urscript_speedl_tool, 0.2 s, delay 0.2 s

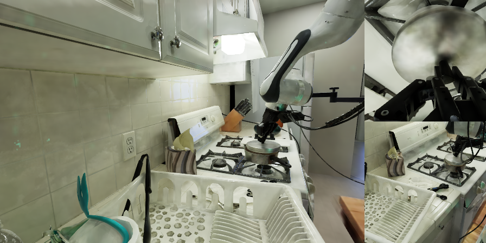R 385 236 850, -18 94 30, -87 -1 -49, 22. Camera 373, -1 16 99, 100 4 0

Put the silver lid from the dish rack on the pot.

speedl(in_tool([0.001, 0.001, 0.001, 0.00, 0.00, 0.00]), a=5)
rq_move(255)
